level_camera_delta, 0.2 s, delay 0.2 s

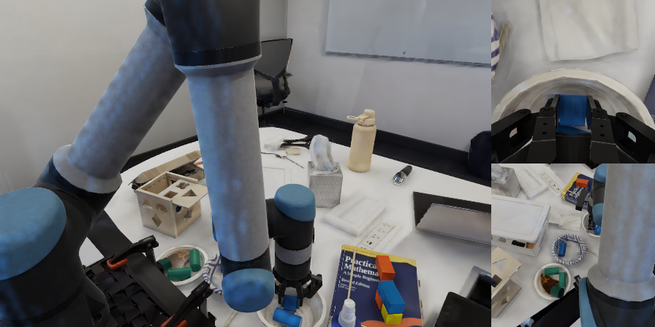R 88 608 512, 1 100 7, 99 0 -17, 27. Camera 641, -1 44 90, 100 3 0

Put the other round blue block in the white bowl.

R500500500500500500515
